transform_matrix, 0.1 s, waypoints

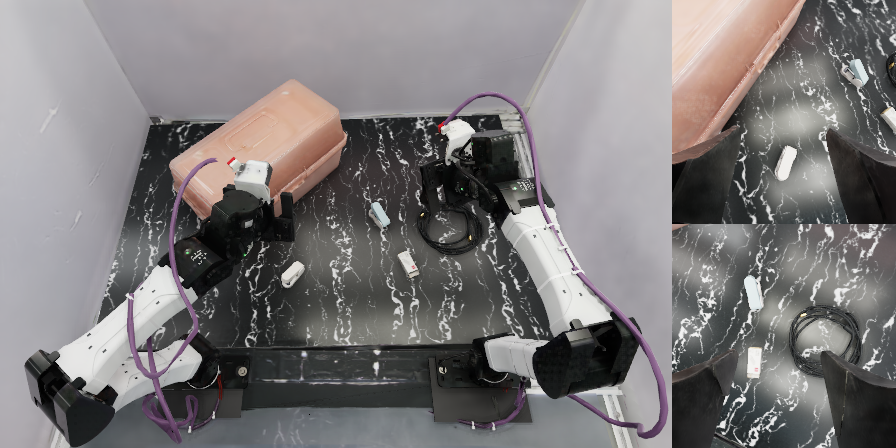R 332 -204 233, 67 34 -66, 44 -90 -2, 80. L 273 144 234, 86 -27 -45, -23 -96 13, 79. Camera -167 12 953, 50 1 -87, 0 -100 0
right matrix: 0.601 0.443 0.666 0.332 0.283 -0.897 0.341 -0.204 0.748 -0.017 -0.664 0.233; gripper: 0.080
left matrix: 0.464 -0.231 0.855 0.273 0.009 -0.964 -0.265 0.144 0.886 0.131 -0.445 0.234; gripper: 0.079

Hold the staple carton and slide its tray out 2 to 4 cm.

right matrix: 0.708 0.418 0.569 0.326 0.322 -0.908 0.268 -0.196 0.629 -0.007 -0.778 0.210; gripper: 0.074
left matrix: 0.476 -0.173 0.862 0.263 0.042 -0.975 -0.218 0.101 0.878 0.140 -0.457 0.207; gripper: 0.074
